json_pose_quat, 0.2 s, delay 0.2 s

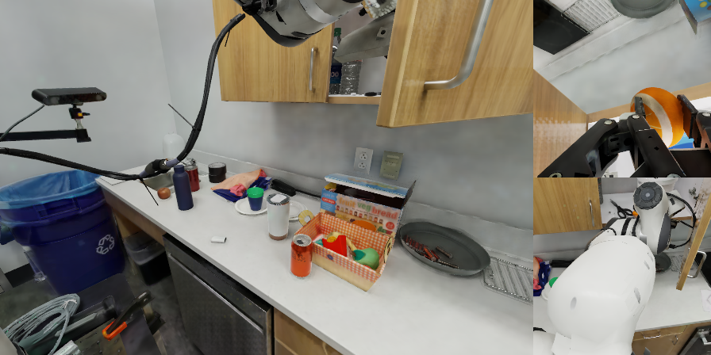R 698 -258 546, 67 -31 -67, 44 90 3, 34. Camera 166 -342 531, 65 66 -38, 71 -71 -2
{"arm": {"position": [0.698, -0.258, 0.546], "rotation": [0.398, 0.214, 0.888, -0.080], "gripper": 0.034}}

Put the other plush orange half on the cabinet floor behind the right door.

{"arm": {"position": [0.797, -0.324, 0.566], "rotation": [0.428, 0.231, 0.867, -0.112], "gripper": 0.000}}
